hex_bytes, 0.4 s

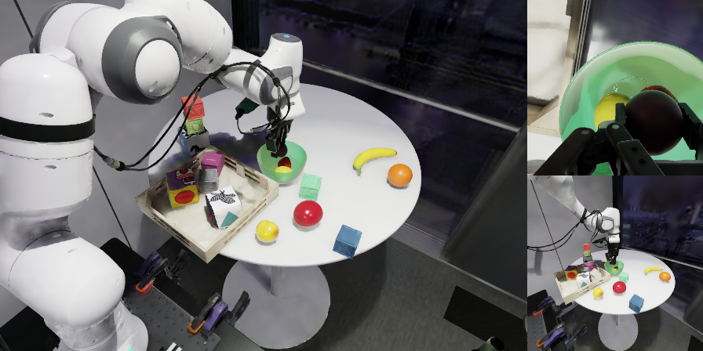R 47 674 795, -2 100 2, 45 -1 89, 47. Camera 773, 0 70 71, 100 0 0

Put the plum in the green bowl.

8168018BF800808818EB4
